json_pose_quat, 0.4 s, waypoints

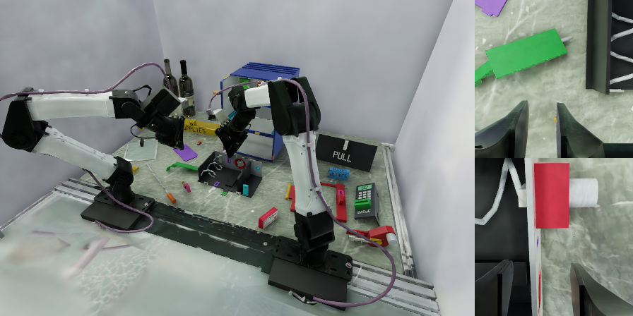R 314 45 84, 5 50 -86, 100 -9 1, 36. L 191 191 152, 73 -7 -68, -6 -100 4, 17. Camera -447 -266 627, 77 29 -58, 35 -94 0
{"right": {"position": [0.314, 0.045, 0.084], "rotation": [0.175, -0.711, -0.653, -0.196], "gripper": 0.036}, "left": {"position": [0.191, 0.191, 0.152], "rotation": [0.032, 0.915, -0.018, 0.401], "gripper": 0.017}}

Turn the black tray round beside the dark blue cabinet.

{"right": {"position": [0.310, 0.050, 0.064], "rotation": [0.171, -0.710, -0.657, -0.188]}}
